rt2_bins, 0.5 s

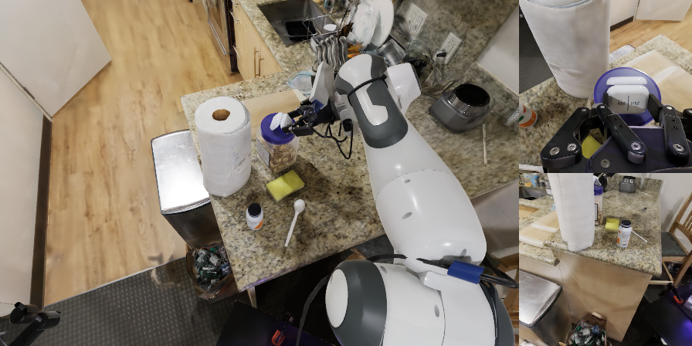R 646 319 202, -8 77 -64, 99 10 0, 58. Camera 102 179 804, 49 21 -85, 39 -92 0

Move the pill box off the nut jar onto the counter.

0 128 126 139 117 128 129 205
